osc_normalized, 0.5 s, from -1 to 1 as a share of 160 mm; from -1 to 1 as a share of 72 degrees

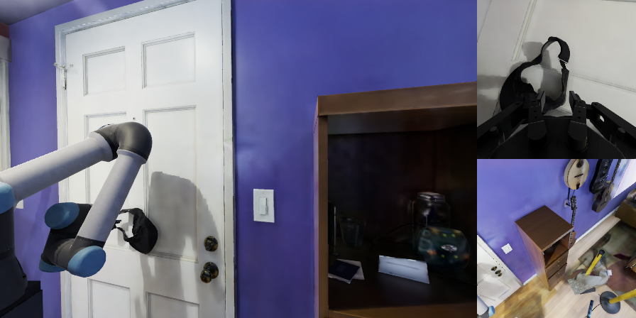R -10 495 49, 1 96 -27, -21 26 94, 42. Camera 521 -403 293, -1 100 -1, 100 1 -1

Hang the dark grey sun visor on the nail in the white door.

done
